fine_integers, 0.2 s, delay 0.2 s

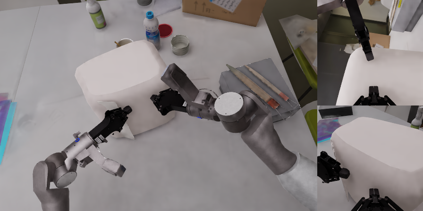R 487 23 234, 47 76 -46, 84 -54 -3, 0. L 463 103 224, 64 -77 -2, -15 -9 -98, 0. Camera 149 -24 854, 45 5 -89, -7 -99 -9
48699,2266,23401,-20364,-10919,-12227,0,46328,10320,22423,-8499,18385,-19119,0

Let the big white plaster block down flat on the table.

48879,1582,23694,-20401,-10785,-12647,0,46215,10894,22589,-8585,18081,-19176,0
